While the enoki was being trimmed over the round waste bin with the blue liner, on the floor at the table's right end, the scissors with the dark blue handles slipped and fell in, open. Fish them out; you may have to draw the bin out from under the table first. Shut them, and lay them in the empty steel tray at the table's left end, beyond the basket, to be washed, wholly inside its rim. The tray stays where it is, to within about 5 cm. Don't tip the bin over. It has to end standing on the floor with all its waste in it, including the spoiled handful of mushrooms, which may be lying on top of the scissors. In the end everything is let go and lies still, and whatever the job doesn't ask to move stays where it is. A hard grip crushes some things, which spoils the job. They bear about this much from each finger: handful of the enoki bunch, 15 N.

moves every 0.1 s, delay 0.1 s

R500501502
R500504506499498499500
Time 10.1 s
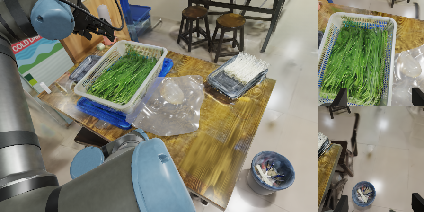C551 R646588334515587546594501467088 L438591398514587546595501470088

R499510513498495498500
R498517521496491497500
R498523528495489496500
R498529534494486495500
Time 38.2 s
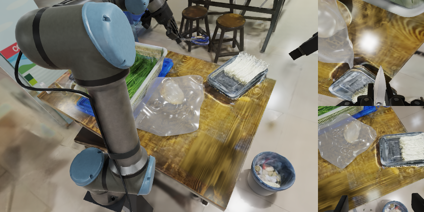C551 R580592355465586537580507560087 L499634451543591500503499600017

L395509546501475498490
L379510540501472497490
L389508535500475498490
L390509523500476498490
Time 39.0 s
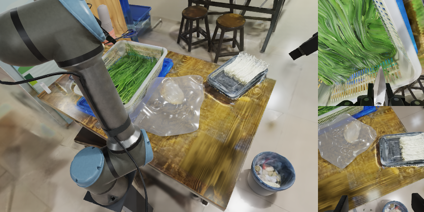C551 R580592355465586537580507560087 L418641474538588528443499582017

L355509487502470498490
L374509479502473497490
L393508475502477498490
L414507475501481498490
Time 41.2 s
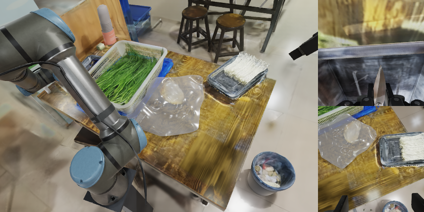C551 R580592355465586537580507560087 L357689475522586547410499543017

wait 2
L500500500500499500514
L500500500500499500505
L500500500500499500510
hold
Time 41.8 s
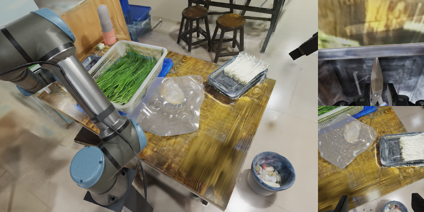C551 R580592355465586537580507560087 L357690474522586547410500543025

hold
hold
hold
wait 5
L500499500500500500512
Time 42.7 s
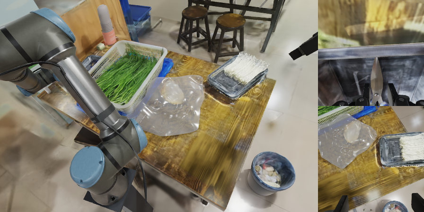C551 R580592355465586537580507560087 L357690474522586547409500542027

L500498500500500500512
L500495500500500500526
L500492500500500500515
L499479498500500500529
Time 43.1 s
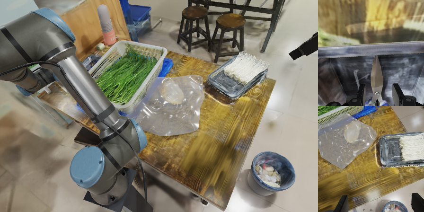C551 R580592355465586537580507560087 L357689474522586547409500542047

L497467496500500500517
L493451487500500500532
L489445481501500500519
L487439474501500500516
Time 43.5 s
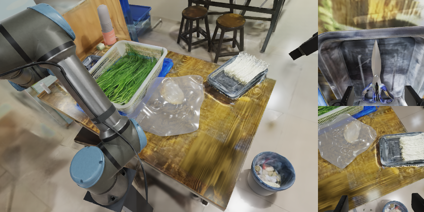C551 R580592355465586537580507560087 L356676472522586547409500542079

L487439473
L487437471
L486437472
L490459483
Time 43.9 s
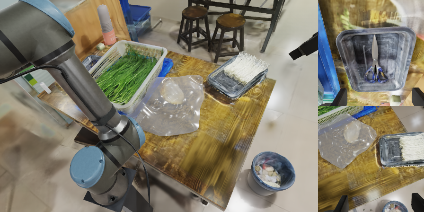C551 R580592355465586537580507560087 L352654462522586547409500542088

L495482493
hold
hold
hold
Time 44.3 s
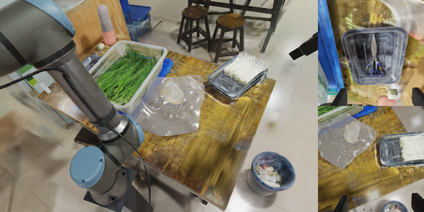C551 R580592355465586537580507560087 L350647458522585547409499542088

hold
hold
hold
hold
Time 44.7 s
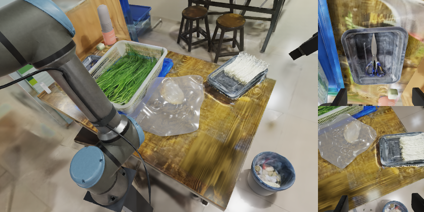C551 R580592355465586537580507560087 L350647459522585547409500542088

hold
hold
hold
hold
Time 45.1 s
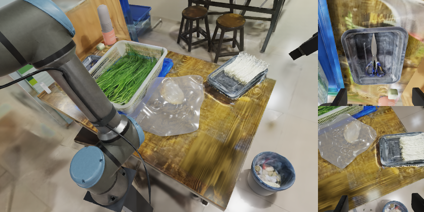C551 R580592355465586537580507560087 L350647459522585547409500542088

hold
hold
hold
hold
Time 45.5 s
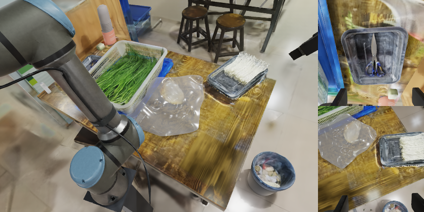C551 R580592355465586537580507560087 L350647459522585547409500542088

done
